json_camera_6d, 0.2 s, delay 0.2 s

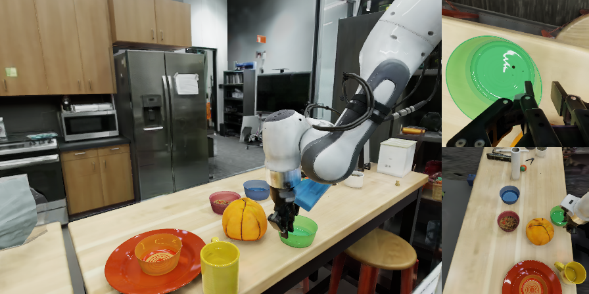R 186 236 724, 16 91 38, -68 38 -63, 26. Camera 463, -2 -97 -24
{"arm": {"position": [0.186, 0.236, 0.724], "rotation": [0.719, 0.158, -0.677, -0.677, 0.382, -0.630], "gripper": 0.026}}

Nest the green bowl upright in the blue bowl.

{"arm": {"position": [0.186, 0.236, 0.724], "rotation": [0.720, 0.159, -0.675, -0.675, 0.382, -0.631], "gripper": 0.000}}
